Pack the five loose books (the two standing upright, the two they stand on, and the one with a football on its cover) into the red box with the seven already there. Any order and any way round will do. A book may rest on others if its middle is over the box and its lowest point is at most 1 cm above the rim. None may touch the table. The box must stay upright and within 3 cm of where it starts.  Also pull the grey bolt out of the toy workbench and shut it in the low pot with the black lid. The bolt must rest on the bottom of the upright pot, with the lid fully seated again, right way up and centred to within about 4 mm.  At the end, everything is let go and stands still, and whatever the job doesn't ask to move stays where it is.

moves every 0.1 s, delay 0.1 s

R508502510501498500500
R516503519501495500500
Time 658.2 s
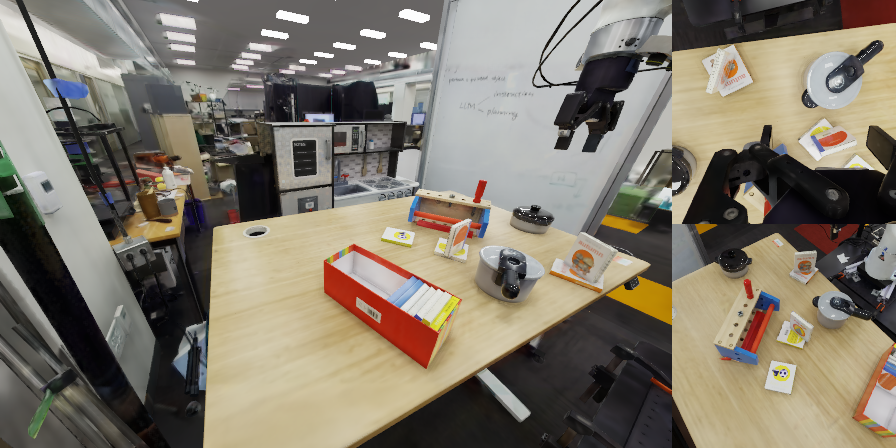C527 R635518379494599487405490470089e682448277

R524509529502492500500
R530513537502491499500
R532516542502490499495
R531517543502490498495
R531517544502490498491
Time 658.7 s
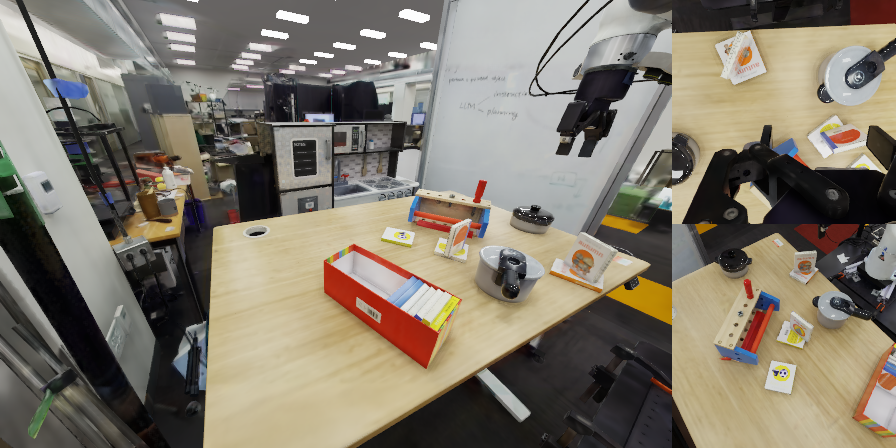C527 R644523389494599488409490461083e681448282

R530517544503490498500
R530517544503489498494
R531517543503489498500
R531517543502489498494
R532518543502490498500
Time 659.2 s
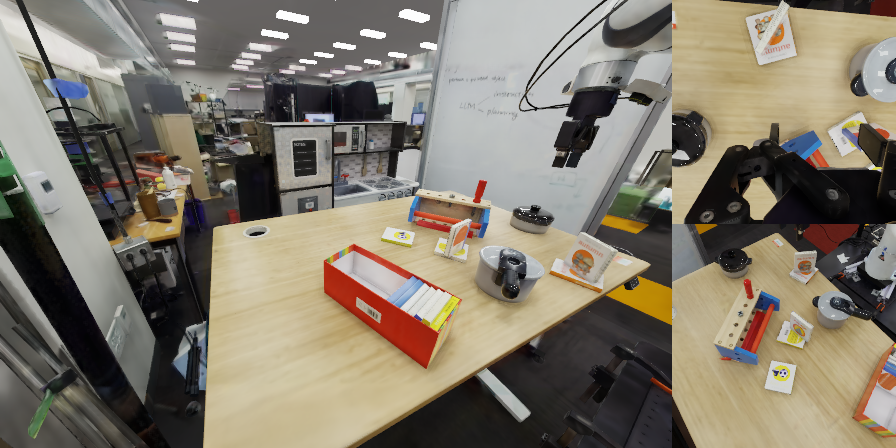C527 R653530400495599490413491451076e679448290

R531518544503490498493
R531519544503490498500
R530519544502489498494
R529519543502489498500
R529519544502490499494
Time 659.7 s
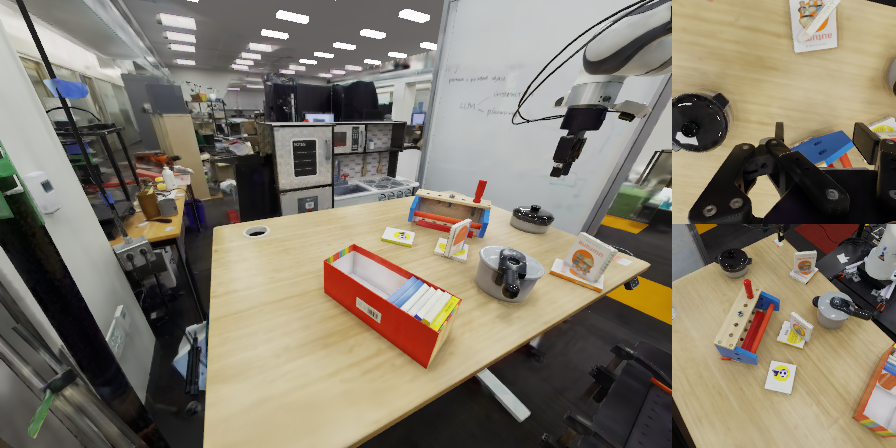C527 R665539414498600492421494439066e675450301

R528520544502490500500
R527520544502490500494
R527521545503490501500
R526521545503490501494
R526522545503490501500
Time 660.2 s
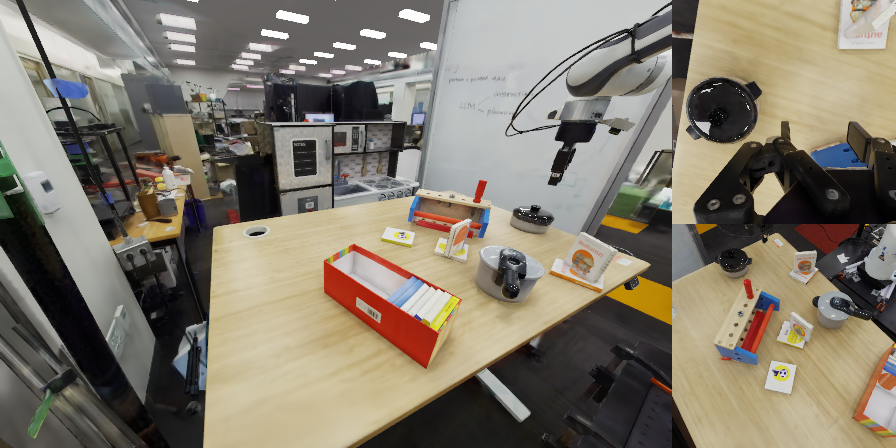C527 R674547425500600494428496431058e673454312

R526522544502490501500
R526522544502490501500
R527523545503490501500
R526522544503490501500
R519516536502493501500
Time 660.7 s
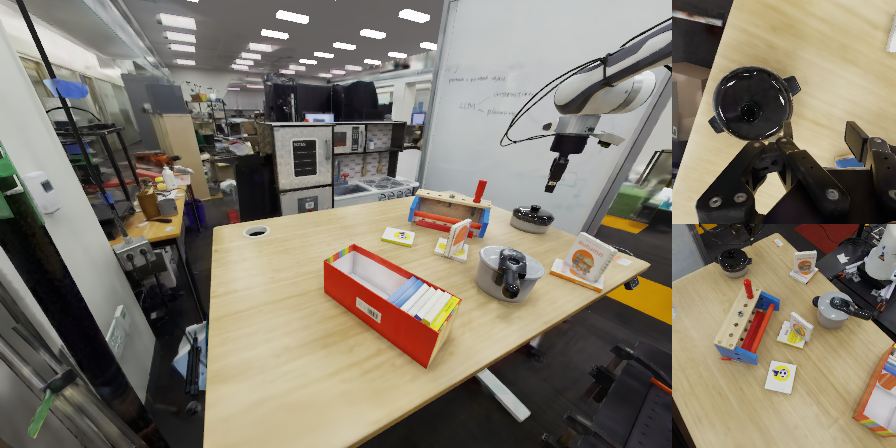C527 R684556437500600496437497423055e672460323

R516514533502494501500
R513512531502494501500
R511511529503494501500
R510510527503495501500
R508509524503496502500
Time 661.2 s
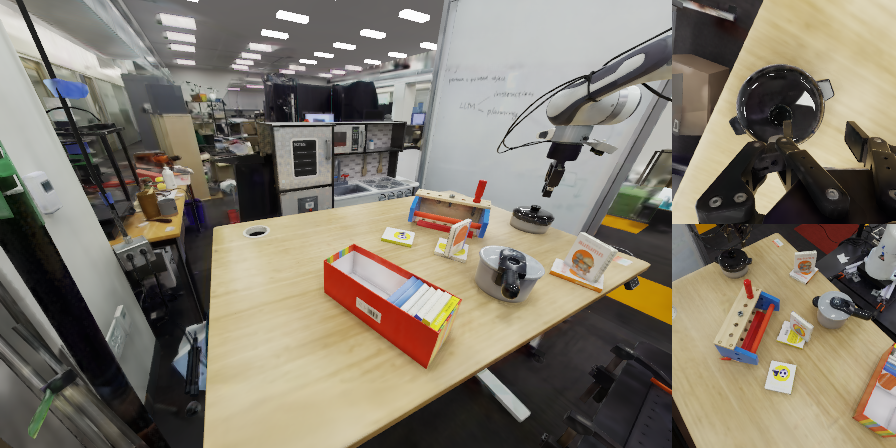C527 R690563445501600497442499418055e672465332

R506508521502496502500
R505507519502496502500
R504506518502497502500
R504505517502497502500
R504505517502497502500
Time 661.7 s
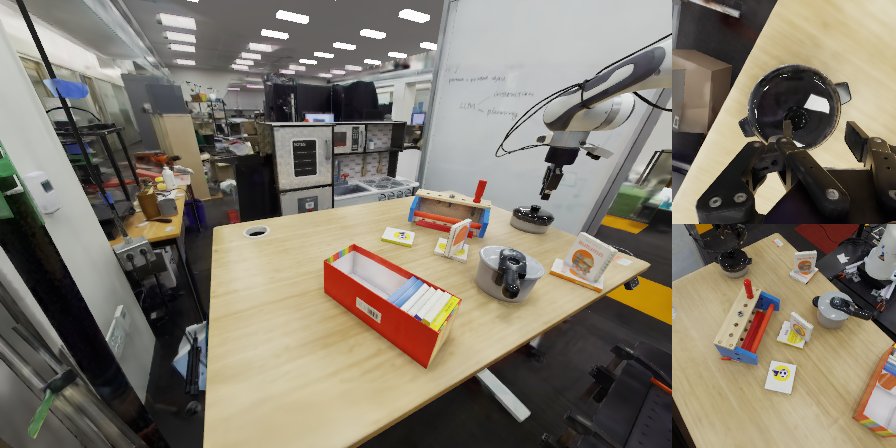C527 R693566449501600498445499416055e673468335

R503504516502497502500
R502503515502498502500
R500501513503499502500
R500499512503499502500
R499498511
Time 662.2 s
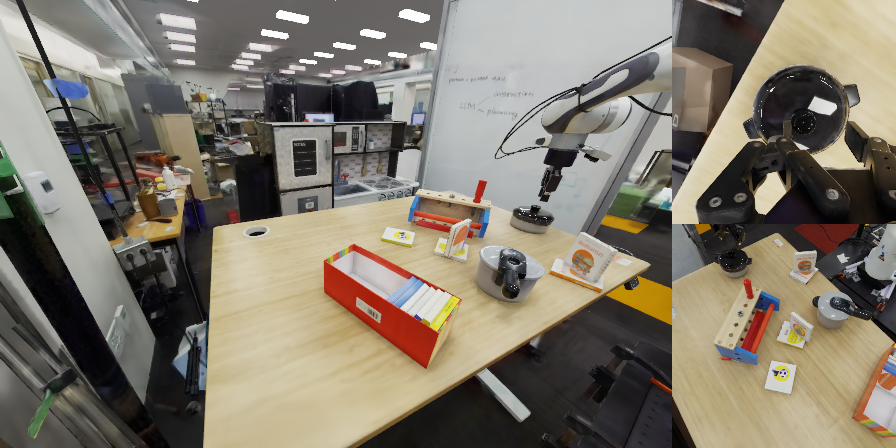C527 R694568450502600498447499415055e673470337

R499498510
R500499508
R500500506
R500501504
R500501502
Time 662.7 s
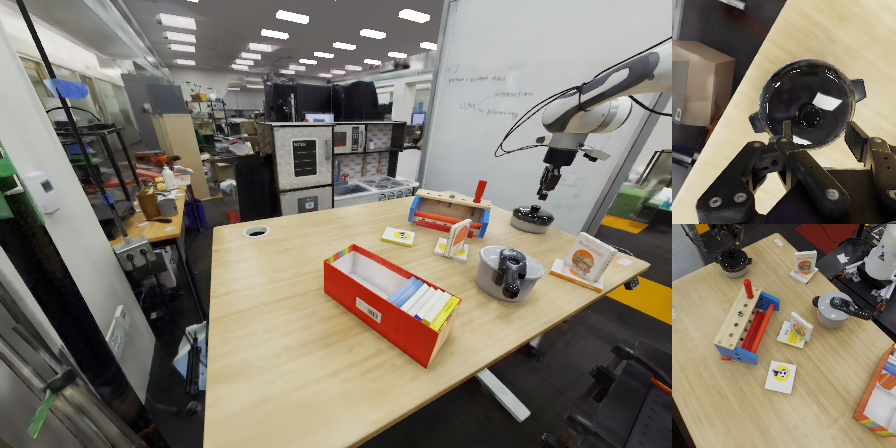C527 R694567452500600500448500415055e674470338

hold
hold
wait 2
R502511501500500500494
R504523502499500500494
R504532501499500500493
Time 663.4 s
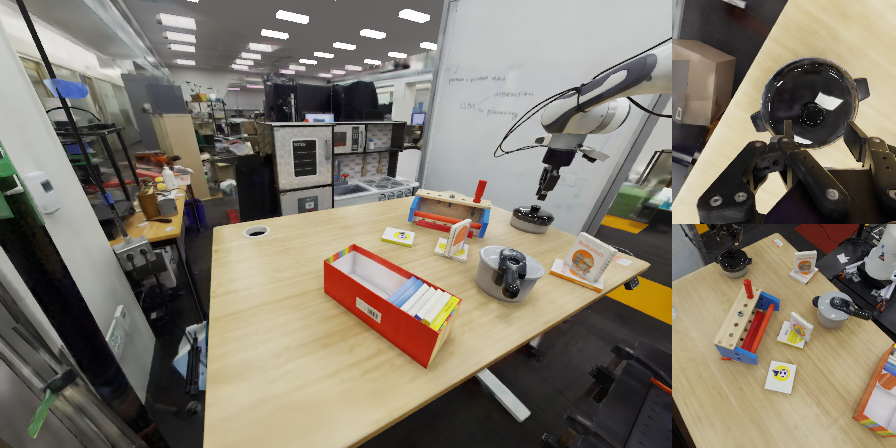C527 R694569453500600500448500415051e674471338

R502535500
R500527500
R499515498
R499505498
R499499497
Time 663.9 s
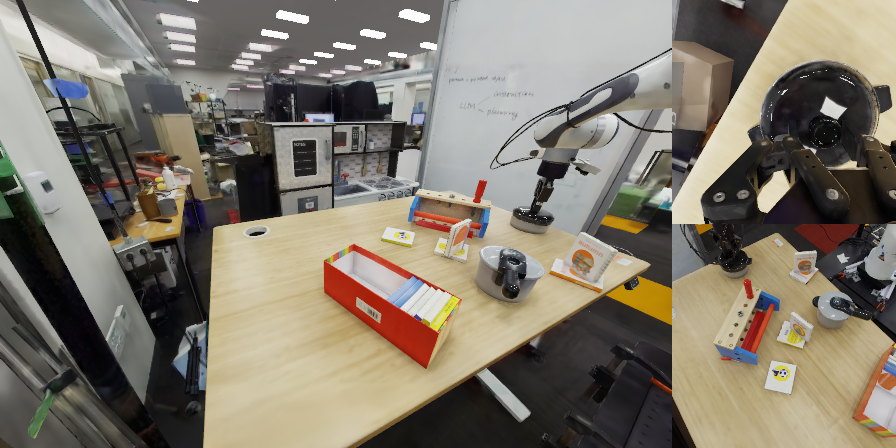C527 R695579454500600499448499415046e674475342

R499498497
R499498497501500500460
R499498497501500500460
R499498496500500500460
R499498495500500500469
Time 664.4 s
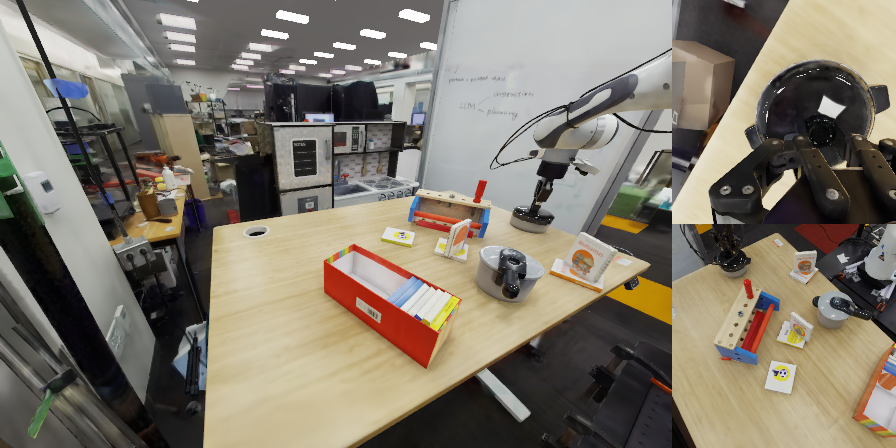C527 R695579455500600500448500415030e674475342

R499498495500500500470
R499498495500500500470
R499499496
R499499497
R499499498
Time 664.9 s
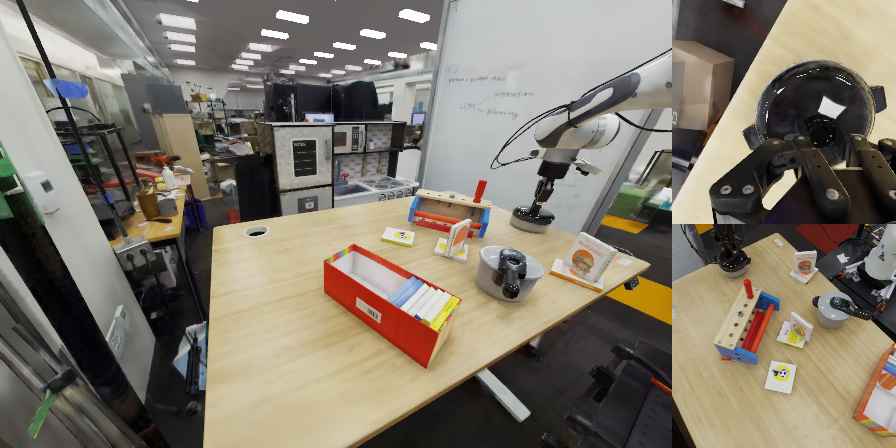C527 R694579454500600500447500415030e674474341

hold
R500493500
R501487501
R501480501
R501475500
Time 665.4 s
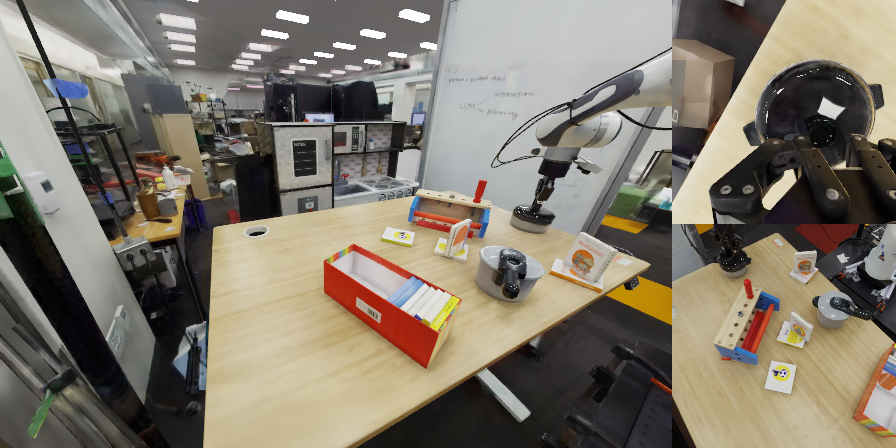C527 R694577454499600501448500415030e674473340

R501480499
R502487498
R503494498497500498490
R503498498497500498490
R504500499497500498490
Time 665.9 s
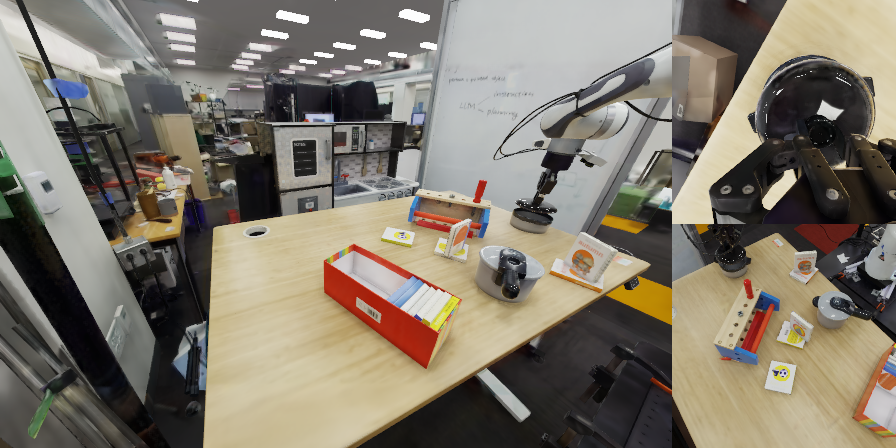C527 R693571454498600503448501415030e674471338

R504499499497500498490
R504499500497500498490
R504499502
R503499504
R503501505
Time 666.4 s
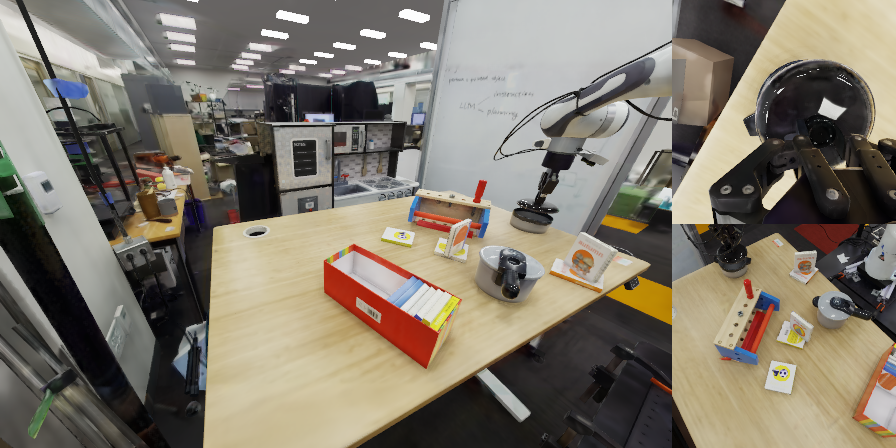C527 R694570453499600500448499414030e674471339

R502503504
R501503503
R500502502
hold
hold
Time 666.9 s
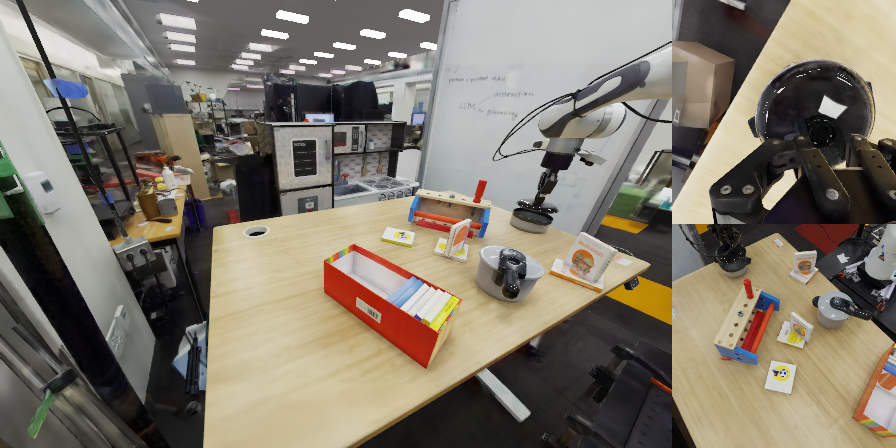C527 R694571454500600499448499415030e674472340

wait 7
R494490493
R488481488
R479475481
R473473474
R469478467
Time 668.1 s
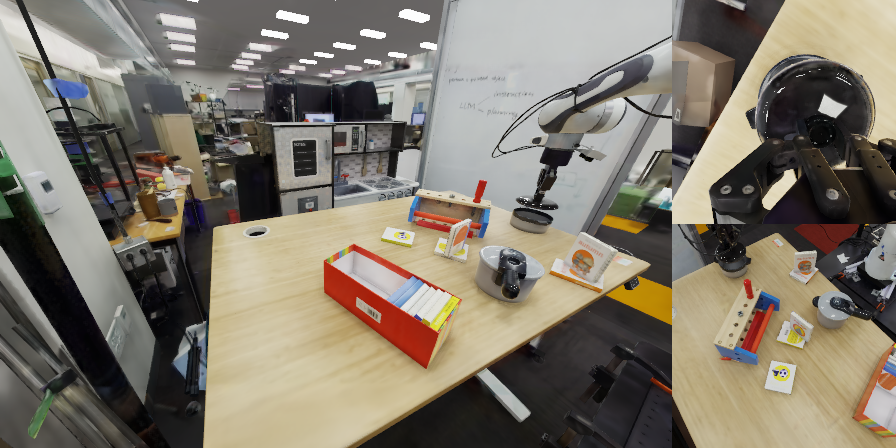C527 R691567453501600499448500415030e673471338

R467483462
R466490459
R466495458
R467503459
R467510461
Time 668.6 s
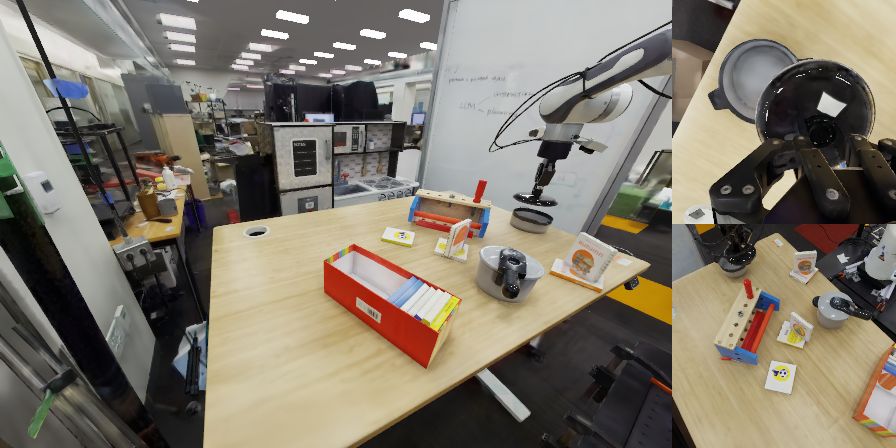C527 R679561442501600497447498415030e671463328

R470520465503500501490
R471527468503500501490
R476533472503500501490
R479537476503500501490
R484540481503500501490
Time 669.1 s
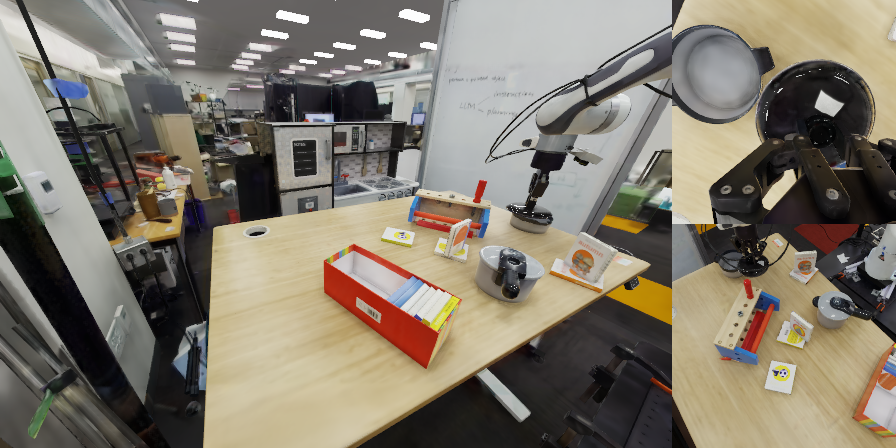C527 R669569432501600497447498415030e669459322

R488540485503500501490
R492530490503500501490
R494528494
R494526497
R494525498
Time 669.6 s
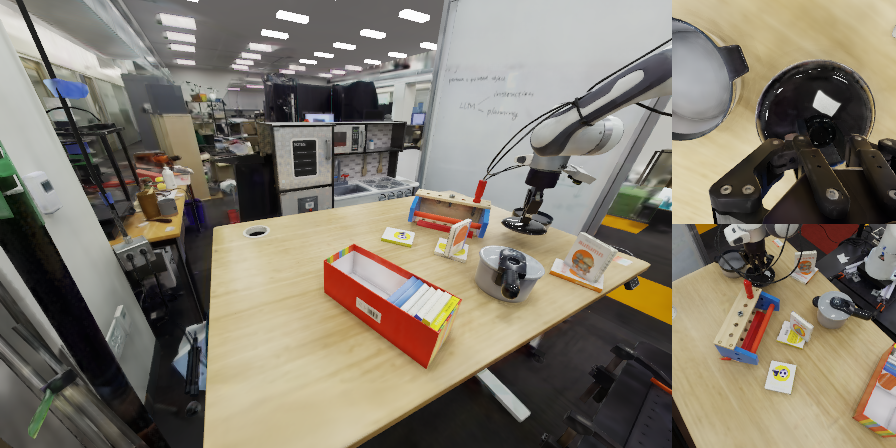C527 R667581428501600498447499415030e668460323

R493523499
R493519499502500502490
R494516500502500502490
R494514500503501503490
R494514500503501503490
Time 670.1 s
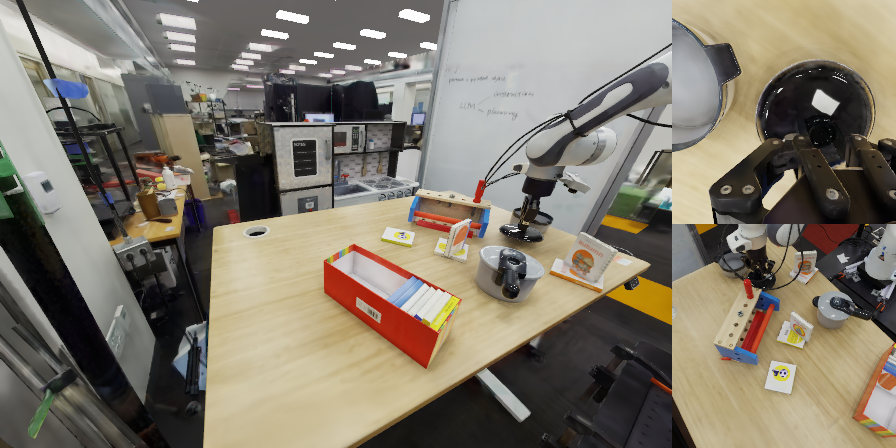C527 R667587427503600498448499415030e667461325

R494515500503501503490
R494515499502501503490
R494513499502501503490
R494510500502500503490
R494507500503500503490
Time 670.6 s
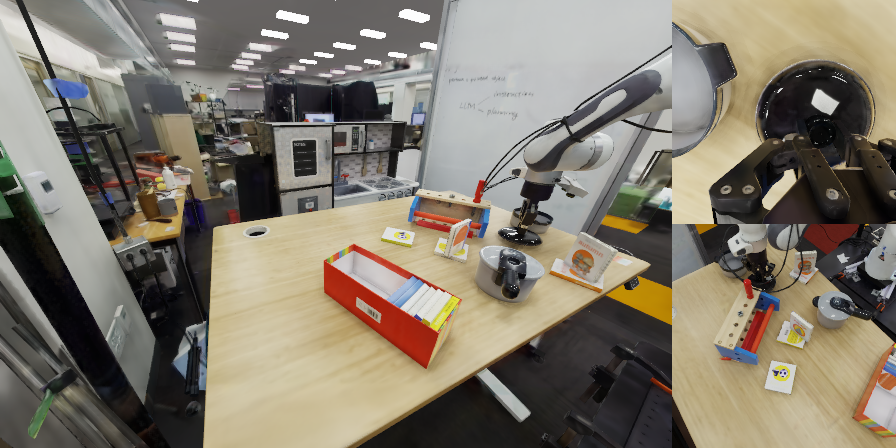C527 R667590427503600497448499415030e666462327

R494506501503500503490
R494505500503501503490
R495505500502501503490
R496505499502500503490
R498503499
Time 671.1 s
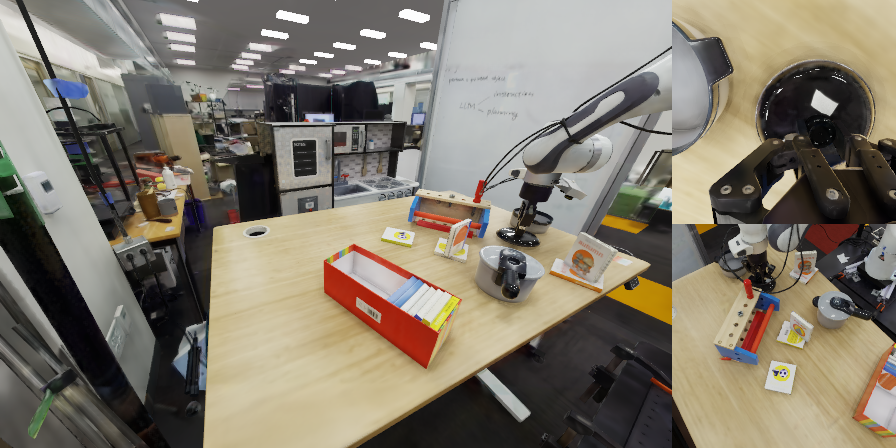C527 R665591428502600499447500415030e666462327

hold
hold
hold
R500498500
R499498499
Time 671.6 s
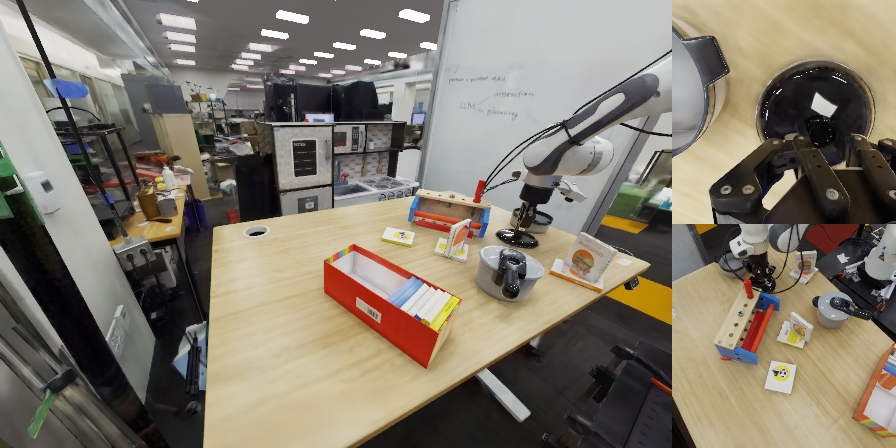C527 R665592427500600500447500415030e666462327

R499498499
R499498499
R500498499
R500498499
hold
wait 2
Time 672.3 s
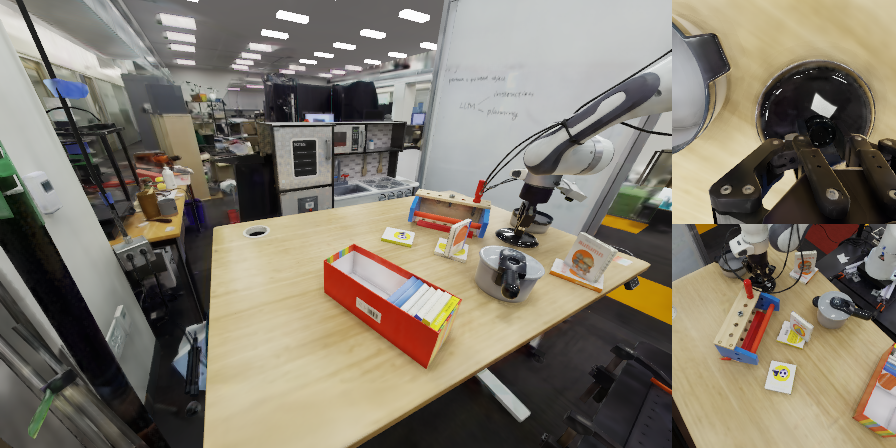C527 R665591427500600500448500415030e667462327

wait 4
R500500500500500500519
R500500500500500500519
R500500500500500500519
R500500500500500500510
hold
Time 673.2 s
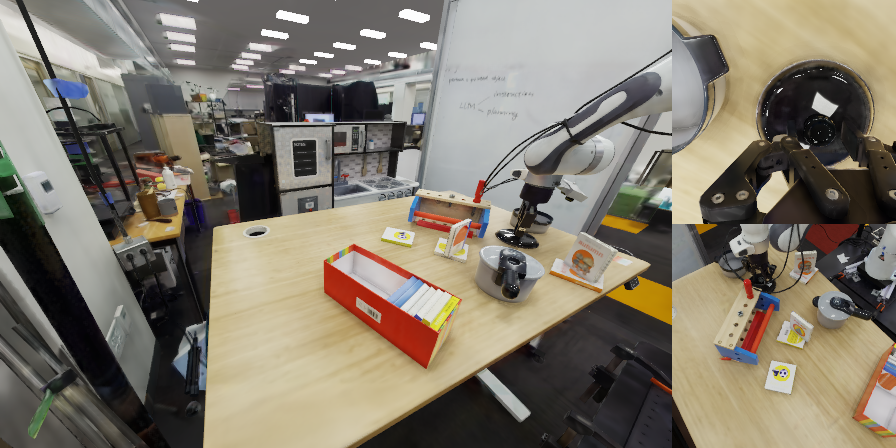C527 R665591427500600500448500415049e667462326

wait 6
R500485500
R500471500
R497449502499502500500
R495432503499503499500
R490425508499504498500
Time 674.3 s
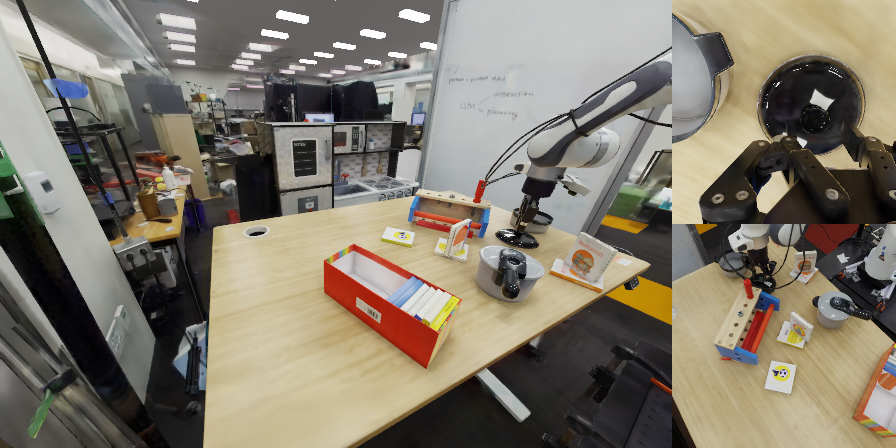C527 R664584427498600501448500415048e668460323

R485425512499505497500
R482437514499505496500
R481449516498505496500
R480460518498505495500
R479465520498504495500
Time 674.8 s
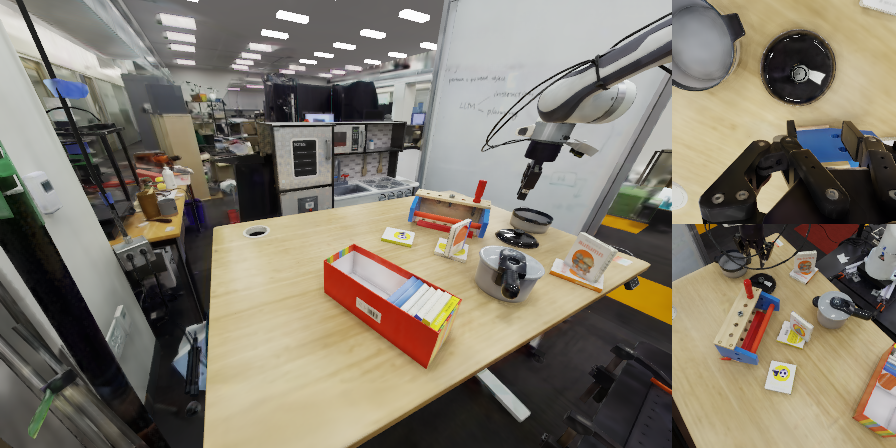C527 R655557431496600501444499417048e669456316

R477469523498504495500
R475471526498505495500
R472475529498505495500
R470479531498505495500
R467483533498505495500
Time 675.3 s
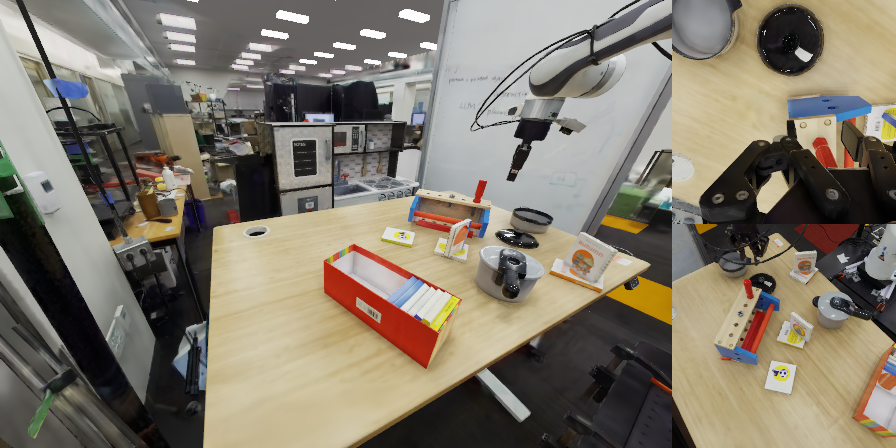C527 R646545435495600501443498418048e667457317

R466486535498505495500
R463491536498505495500
R462494537499505495500
R460501537499505496500
R459506537499505496500
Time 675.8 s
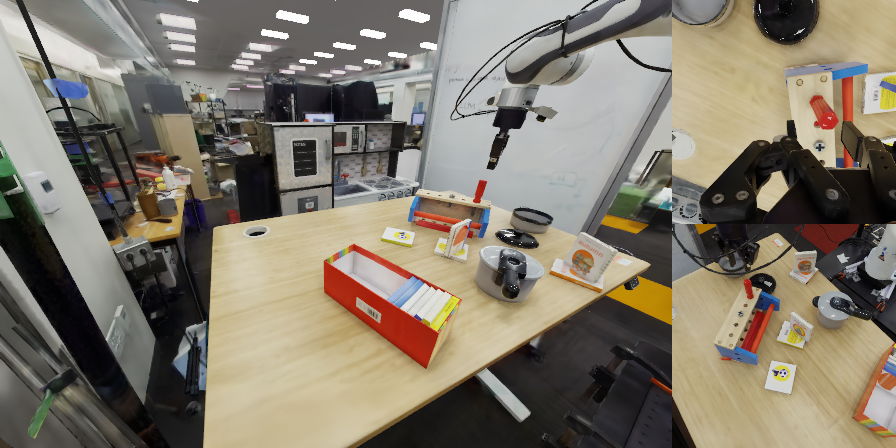C527 R631539444497600501440499420048e660464327

R460515536499506497500
R463521534499506497500
R473520527499505497500
R479523522499505498500
R484523518499505498500
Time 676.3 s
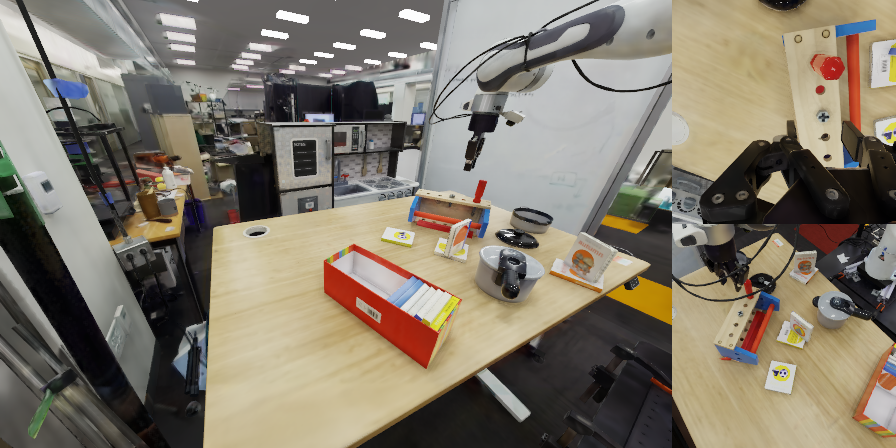C527 R619544452499600501438500422048e655473336

R486522515499504498500
R488520513499504498500
R490518511500504498500
R491516510500504499500
R492514509500504499500
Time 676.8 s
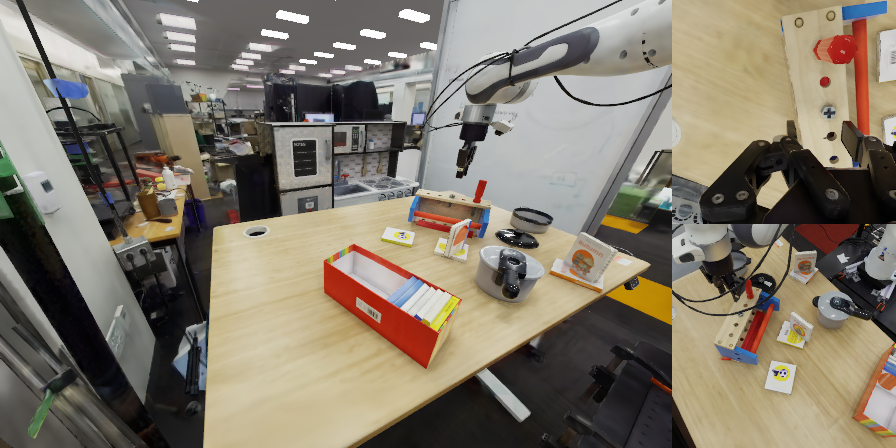C527 R617550454499600499437499422048e653478339

R493513510501504499500
R493514510501504499500
R493514510502503499500
R493514510502503499500
R494511509501503499500
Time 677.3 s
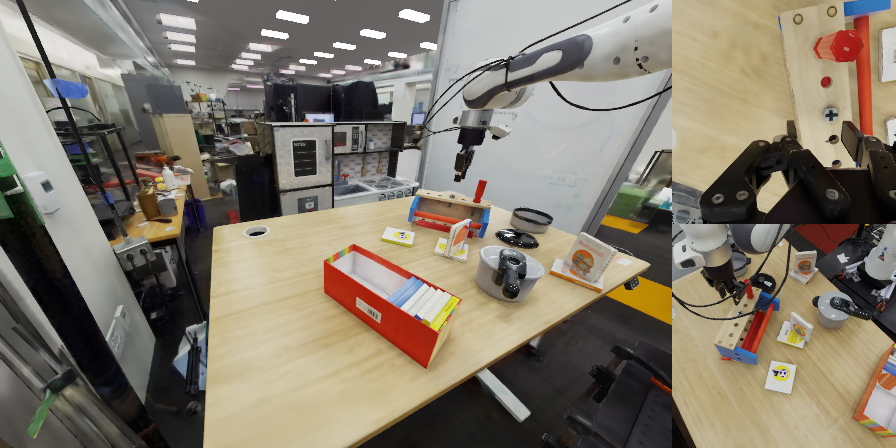C527 R616553454499600499436498423048e652479340

R494509507501503499500
R495507507501503499500
R495506507501503499500
R495505507501503499500
R495505507501503499500
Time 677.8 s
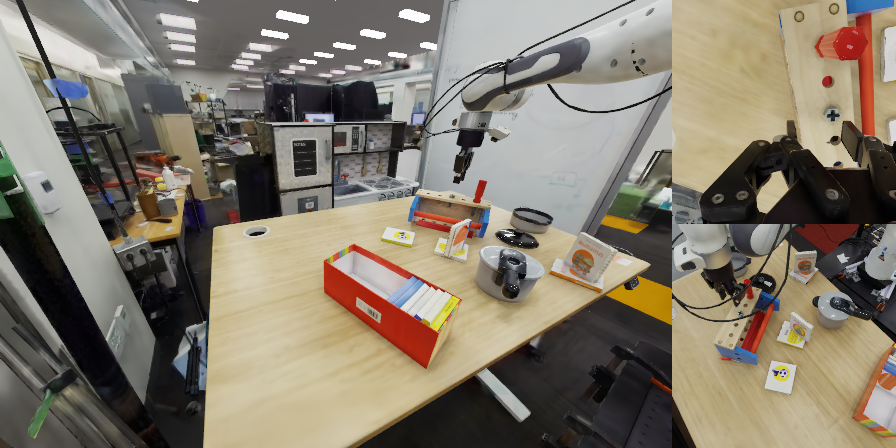C527 R616555454499600498436498423048e652480341

R495505508501503499500
R496504507
R498502505
R500500503
R502498502
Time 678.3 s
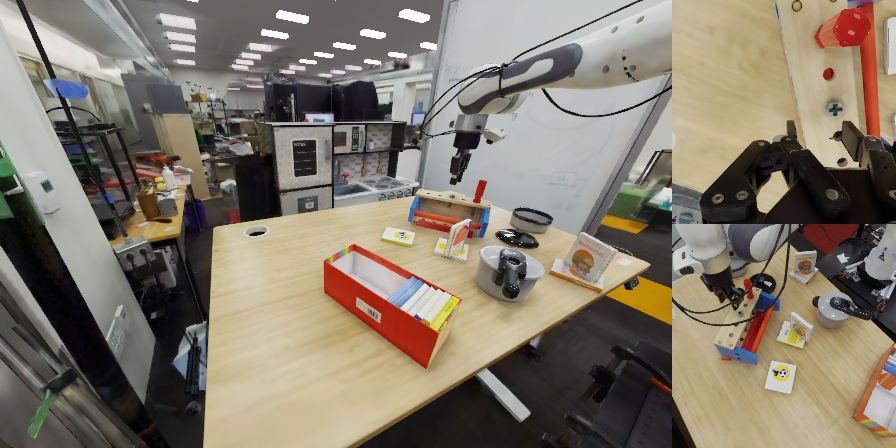C527 R614556456500600499434499425048e651482342

R502498500
R503498499
R503499498
R503500498
R502500497
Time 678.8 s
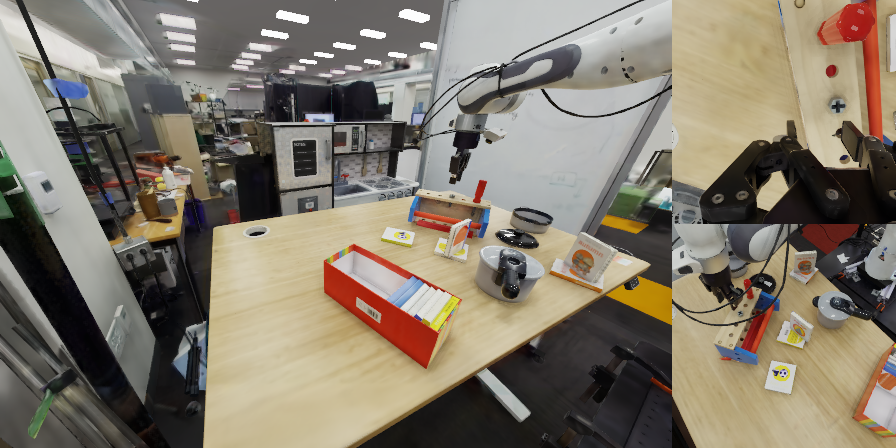C527 R614556457500600500434500425048e651482342

R501500497
R501500497
R501500497
R496504488500499500492
R490508479500499500492
R488518475500499500490
R489525474501500500495
